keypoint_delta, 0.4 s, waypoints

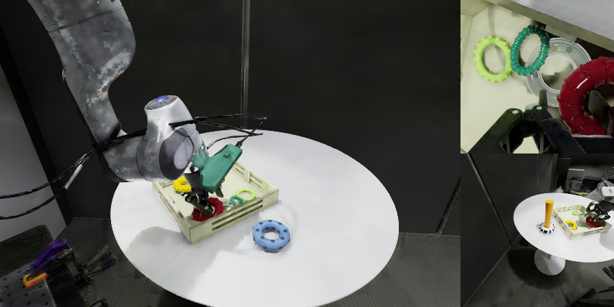R -45 487 601, 29 93 22, -53 35 -77, 50. Camera 531, 0 48 88, 100 0 0

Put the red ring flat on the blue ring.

R499499500479514467521486529
